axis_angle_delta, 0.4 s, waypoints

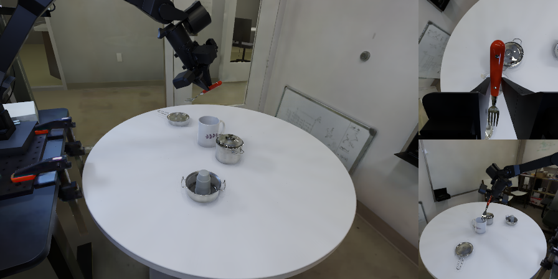R 565 23 245, 56 -11 -82, -68 -62 -38, 13. Camera 313 -634 465, 33 79 -51, 94 -34 7

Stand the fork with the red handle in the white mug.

position: 5.9 0.3 0.3; rotation: -0.62 -0.46 0.63 28.9; gripper: 0.0
